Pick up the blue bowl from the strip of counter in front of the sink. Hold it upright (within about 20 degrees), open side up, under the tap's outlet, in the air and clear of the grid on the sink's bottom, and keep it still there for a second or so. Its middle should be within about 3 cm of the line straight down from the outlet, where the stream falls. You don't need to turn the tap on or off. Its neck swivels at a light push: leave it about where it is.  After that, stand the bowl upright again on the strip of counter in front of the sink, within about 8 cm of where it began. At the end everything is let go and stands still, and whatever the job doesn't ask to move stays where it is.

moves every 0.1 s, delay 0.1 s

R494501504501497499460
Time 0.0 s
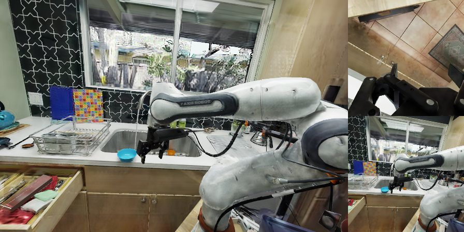C517 R481600388493600496423492437088e588524328

R487502509503494498460
R470505520506486496460
R455506531510479494465
R439509540512473492474
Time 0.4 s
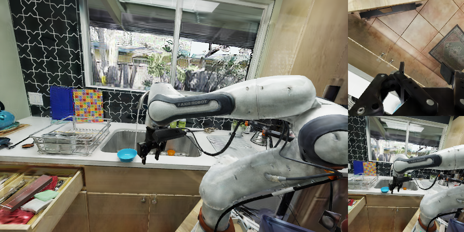C517 R478601390494600499427495432061e585522331

R428512546513468489483
R421515549514466488493
R418517551514465488500
R422517549513467489500
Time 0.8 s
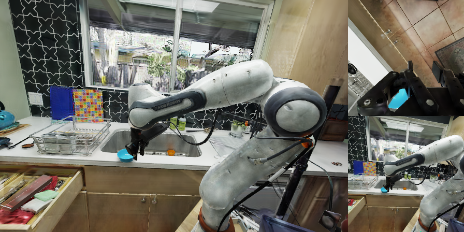C517 R461604403500599514451512414040e567512342

R427517547512469489500
R442512539509476492500
R455508531507481494500
R471503520505488496500
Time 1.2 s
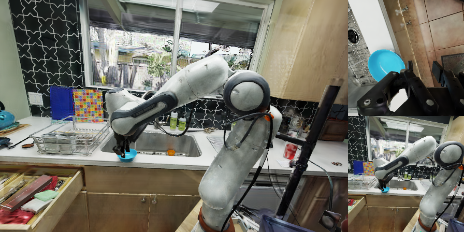C517 R442609414504597526478526406040e547508355

R483498513503493498500
R491495508502496499500
R495494506502497500500
R497494506502498500500
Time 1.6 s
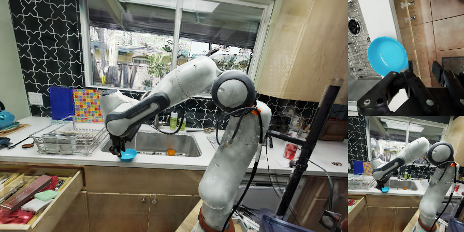C517 R437611417505596528485528405040e541509359

R498495506
R499496505
R499497503
hold
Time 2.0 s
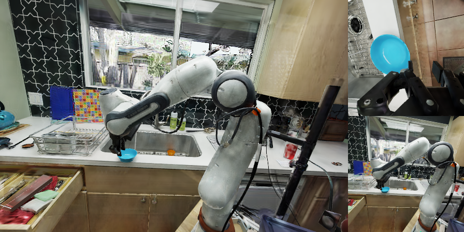C517 R437610418504596529487529405040e541509359

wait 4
R499505505
R498510510
R495524519
R492536526
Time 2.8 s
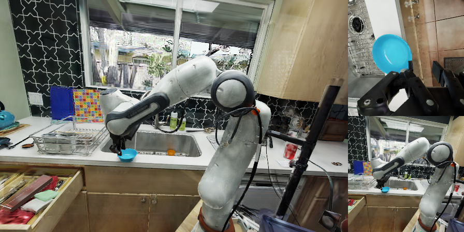C517 R437610420505595530487530406040e540509360

R492543525
R494546522
R495539516
R497532510
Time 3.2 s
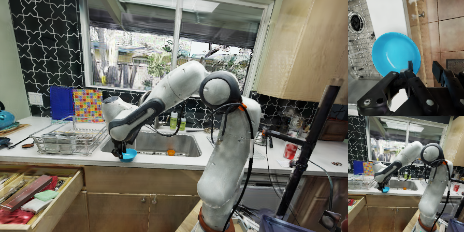C517 R436621427505595529489530405040e534510366

R498523506
R499517504
R499512502
R500510502501502502500
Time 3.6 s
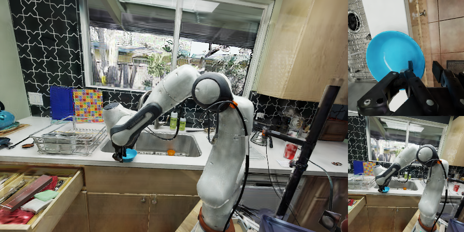C517 R435628429505596529489529405040e530511370

R501507501501502502500
R501505500501502502500
R501505500500503502460
R502505500500503502460
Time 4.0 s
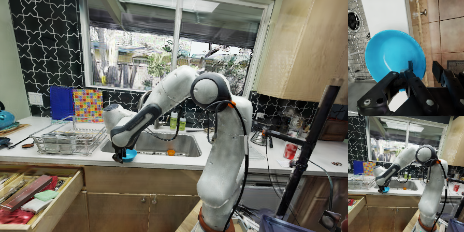C517 R435629430505596529489530405039e530512371

R502505500500503502462
R502504499500502501472
R501503499500501501481
R501502498500501501491
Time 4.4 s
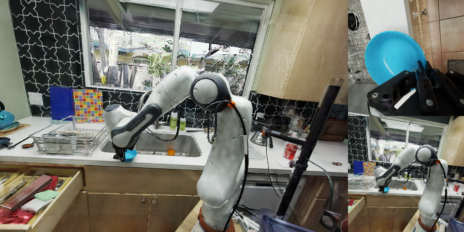C517 R435630430505596529488529405007e529512371

R501497499
R501492498
R501479498
R501466498
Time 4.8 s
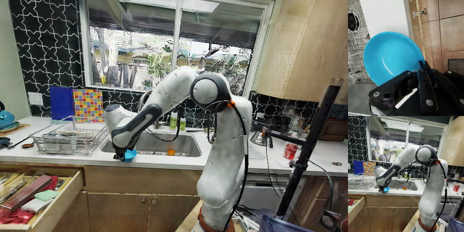C517 R435630430504596529487529405004e530511370

R501460497
R503459496
R504470494
R504481493
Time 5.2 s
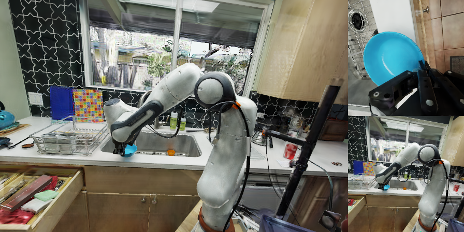C517 R434621431503595531486531406004e532511368

R504489493498499498496
R503494493498499498496
R503494493497499498496
R502494494
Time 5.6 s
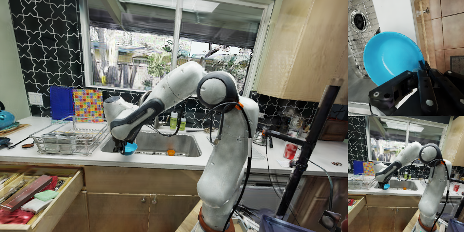C517 R435619431503595531486531406004e534510367

R501494497
R501495499
hold
hold
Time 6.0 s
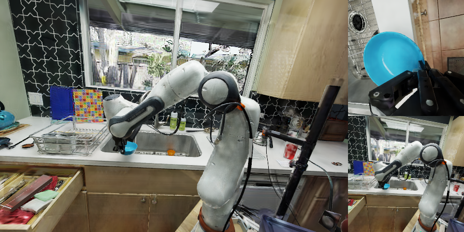C517 R435617429504596529487529405004e534510366

hold
R500502501
R500502500
R500502500
R499502500
R499502500
R499502500
R499502500
R499502509
R498502518
R496501540
R493500560
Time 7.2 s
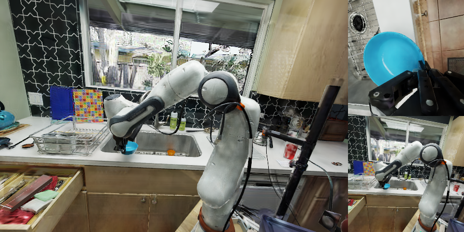C517 R436617431505596529487529405004e534510367

R489500580
R487501592
R484502598
R482503599
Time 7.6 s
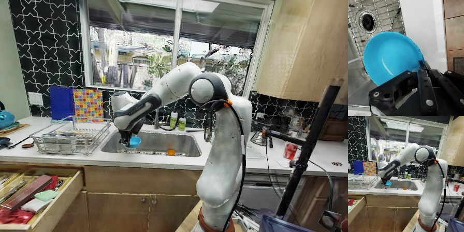C517 R436616451505596528486528405004e530512375

R481503599
R481503599
R483502598
R484502598
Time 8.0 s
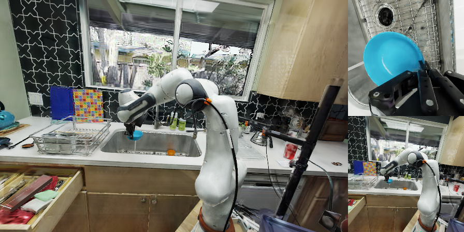C517 R434617478504596529486529405004e521519388

R484502594
R484502591
R484503573
R486504558
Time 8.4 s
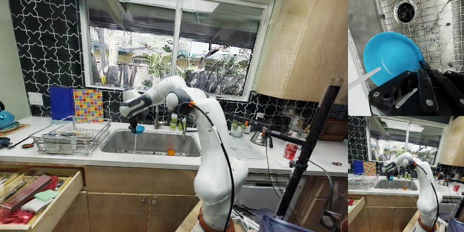C517 R432616503505595530487530406004e514529401

R488503537
R491502522
R493500512
R496499507
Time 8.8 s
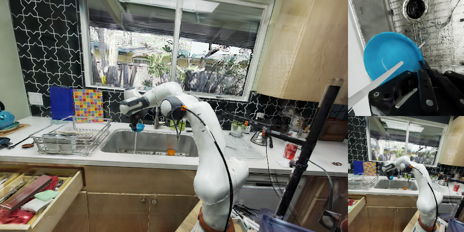C517 R430617513505595529487530405004e510538408

R497499505
R498500504
R498501503
R499502503
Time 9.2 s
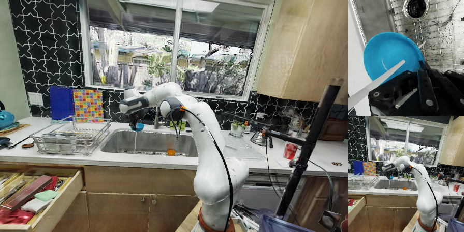C517 R429617514505596529487530405004e509539409

R500502502
hold
hold
hold
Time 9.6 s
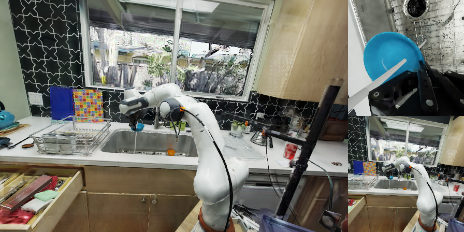C517 R429617515504596529487529405004e509540410

hold
hold
hold
hold
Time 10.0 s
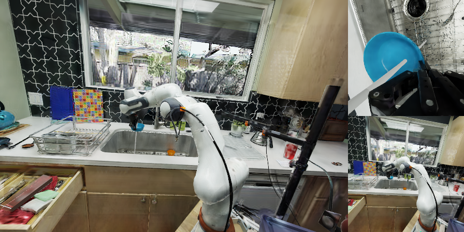C517 R429617515504596529487529405004e509540410

hold
hold
hold
hold
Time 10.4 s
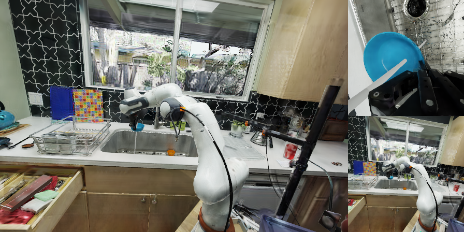C517 R429617515504596529487529405004e509540410

hold
hold
hold
hold
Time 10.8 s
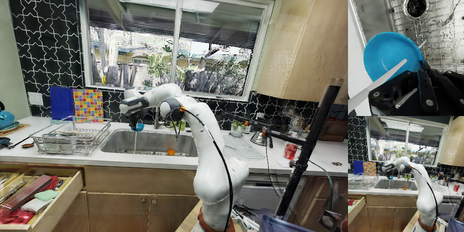C517 R429617515504596529487529405004e509540410

hold
hold
hold
hold
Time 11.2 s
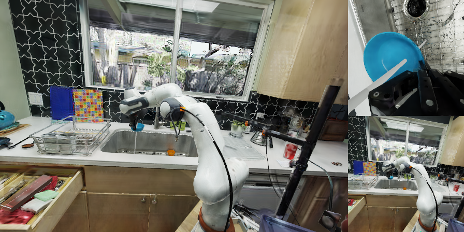C517 R429617515504596529487529405004e509540410

hold
hold
hold
hold
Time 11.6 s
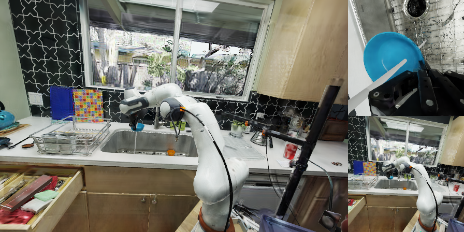C517 R429617515504596529487529405004e509540410

hold
hold
R501500490
R502500481
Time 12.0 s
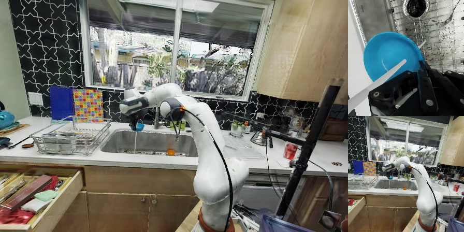C517 R429617515504596529487529405004e510539409

R503500458
R502498438
R504498419
R507497408
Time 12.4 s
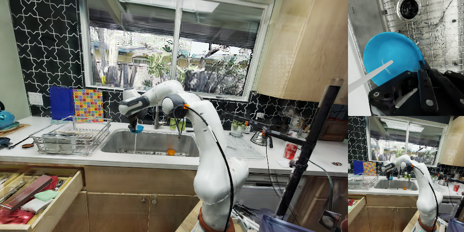C517 R429618504505596527488527405004e512533404

R511496403503501500496
R515497403504502500496
R516498405504502501496
R515499407504502501496
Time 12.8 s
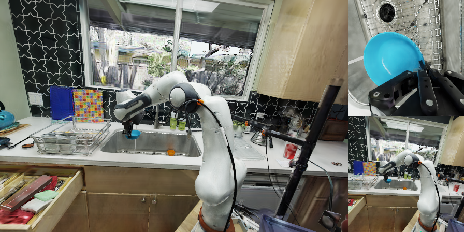C517 R430618476505596526488526404004e519521390

R514502410504501502496
R512504412504501502496
R509510424504501502496
R507515435504501503496
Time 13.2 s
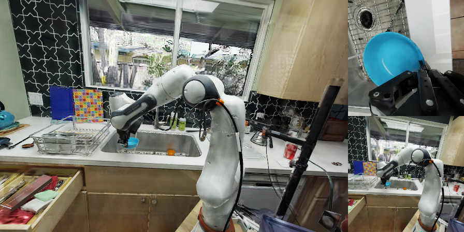C517 R433620447506596526488526404004e527513376

R503519457504501503496
R500522474504501503496
R496519490504501503496
R493515499504501503496
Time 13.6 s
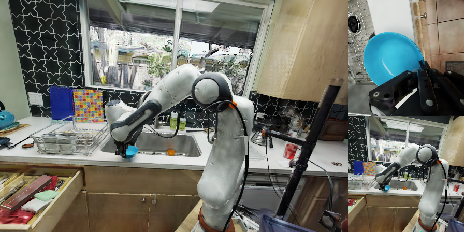C517 R437627431507596527489527404004e531511370

R490508503503501503496
R487502504503501503496
R486500505502501503496
R486500505502501503496
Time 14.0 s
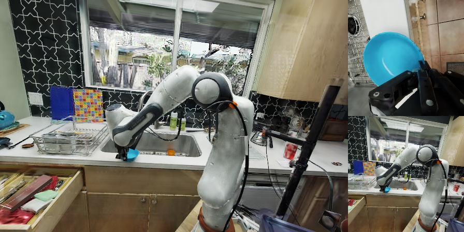C517 R438630430507596528488528405004e531511370

R486500505502501503496
R486500505502501503496
R487500504
R490500503
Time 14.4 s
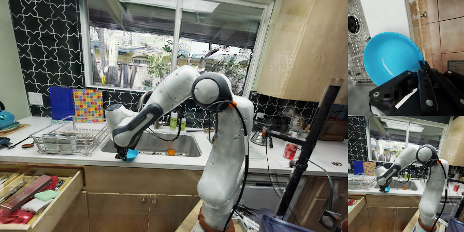C517 R437630431505596529487529405004e530511370

R492499503
R494499502
R497499501
hold
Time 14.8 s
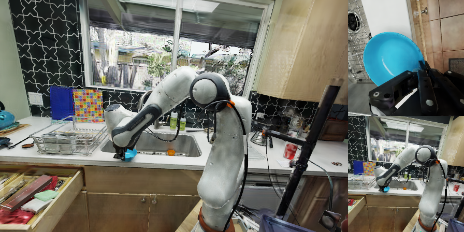C517 R434630431504596529486530405004e529512371

hold
R502499500
R502499500
R502499500
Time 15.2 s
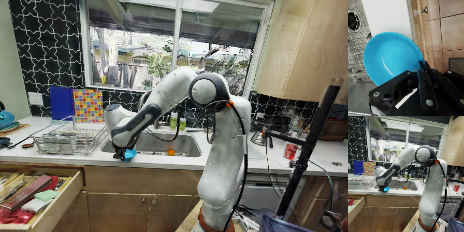C517 R434630431504596529487529405004e529512371

R502499500
R502499500
R502499500
R502499500
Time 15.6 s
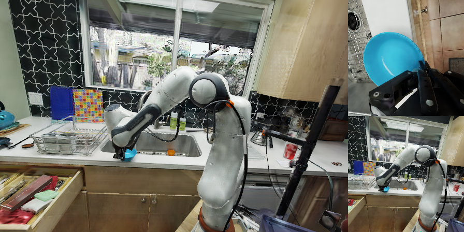C517 R434630432504596529486529405004e529512371

R502499500
R502499500
R502499500
hold
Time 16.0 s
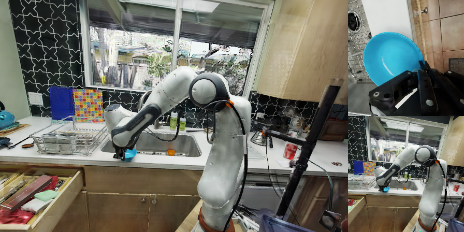C517 R434630432504596529486529405004e529512371

hold
hold
hold
hold
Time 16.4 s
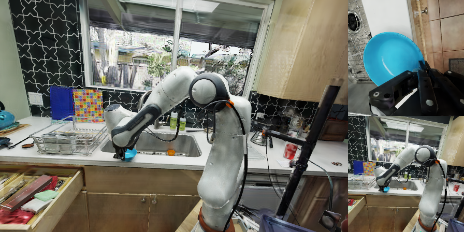C517 R434630432505596529486529405004e529512371

R500498499500499500540
R500498499500499500540
R500499499500499500540
R501499499500499500540
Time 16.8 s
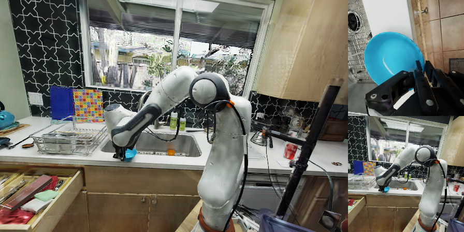C517 R434629432504596529486530405019e529512371

R501496498500500500540
R501491497500500500540
R500477492500500500540
R499464488500500500538
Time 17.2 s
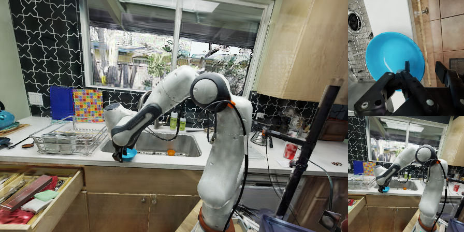C517 R434628431505595530486530406054e530511370

R498454483499500500529
R497449480498500501520
R497458482498499501511
R497469485
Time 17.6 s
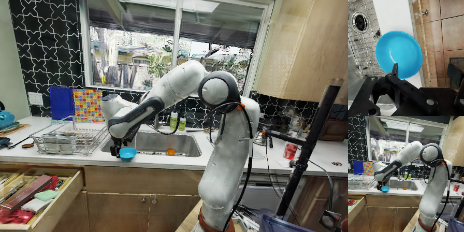C517 R434615428505595531487532406087e535510366

R498485490
R498496493497500500500
R497503495497500500500
R497505496496500500500
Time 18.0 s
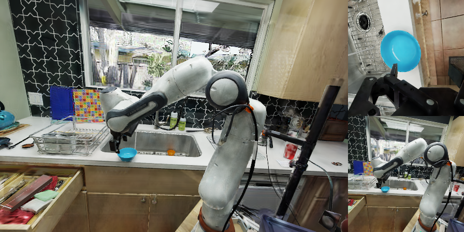C517 R435608426504595532487533406088e538509363

R496504496497500500500
R496504496497500500500
R496504497
R496503499
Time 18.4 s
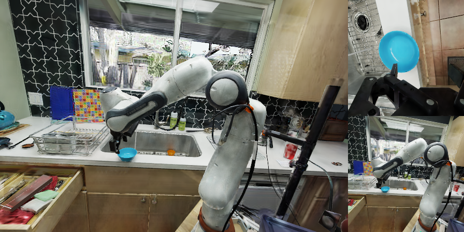C517 R435608425504595531487531406088e538509363

R497503500
R498502502
R499501502
hold
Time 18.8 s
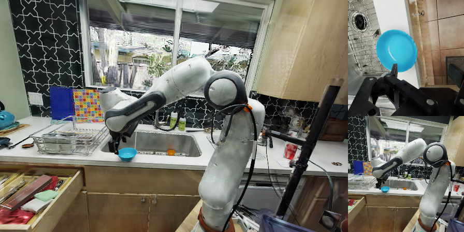C517 R434609425505595530487530405088e537509363

hold
hold
hold
hold
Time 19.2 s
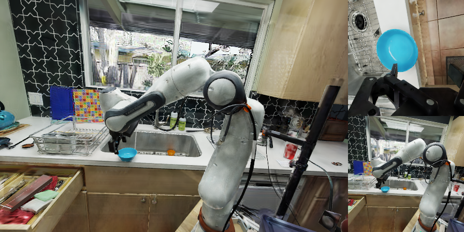C517 R433609425505595530487530405088e537509364

hold
hold
hold
hold
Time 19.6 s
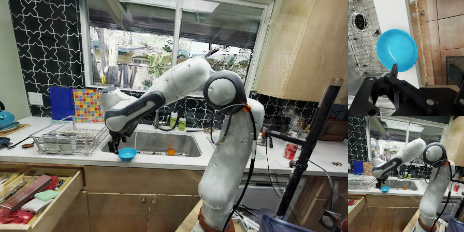C517 R433609425505595530487530405088e537509364

hold
hold
hold
hold
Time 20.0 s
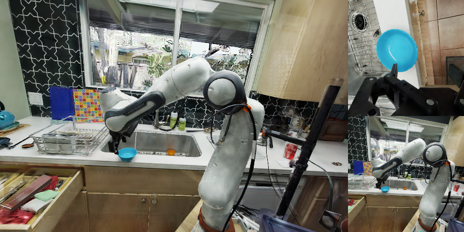C517 R433609425505595530487530405088e537509364

hold
hold
hold
hold
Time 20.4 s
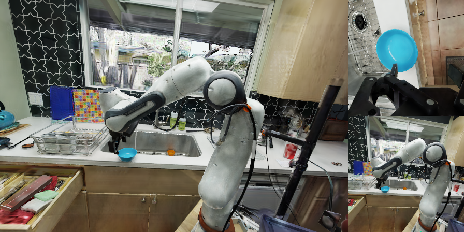C517 R433609425505595530487530405088e537509364

done
